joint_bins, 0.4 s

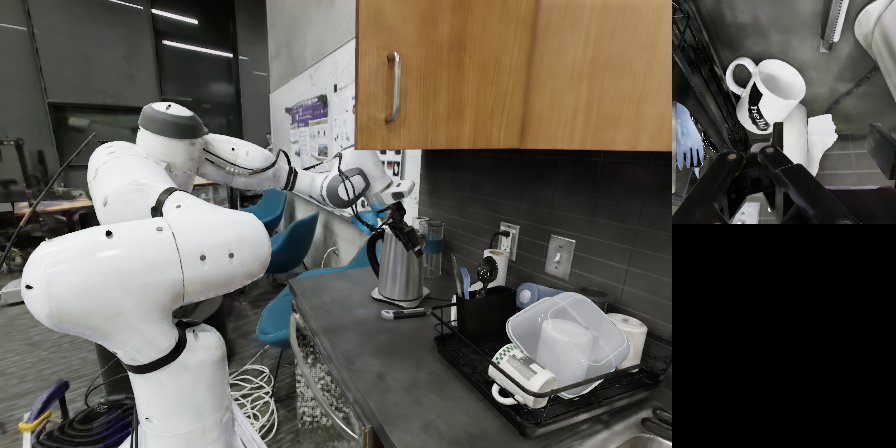R joints -92 -68 97 -118 67 137 6, 649 93 221, 43 -30 -85, 50 87 -6, 63. Camera -98 -408 519, 65 72 -24, 74 -67 -1

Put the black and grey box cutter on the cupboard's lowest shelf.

119 136 164 128 131 140 138 181
